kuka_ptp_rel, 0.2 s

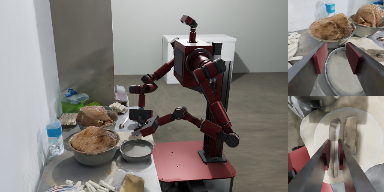R joints 145 -106 -147 -62 44 80 -7, 380 139 62, 12 41 -90, 92 -38 -6, 12. L joints -64 -63 104 -144 -8 51 -11, 429 407 193, 80 -33 -50, -38 -93 0, 34. Camera 522 1775 917, -10 -93 -34, -99 11 0

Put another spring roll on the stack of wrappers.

R: PTP_REL {A1 2.10, A2 -2.90, A3 -3.73, A4 2.12, A5 -0.26, A6 -1.86, A7 3.08}
R: GRIP(11.2)
L: GRIP(34.1)
